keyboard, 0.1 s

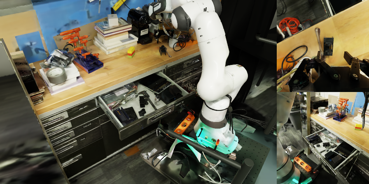R 175 728 1382, -1 100 1, -99 -1 -14, 69. Camera 1162, 0 66 75, 100 0 0

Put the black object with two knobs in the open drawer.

-
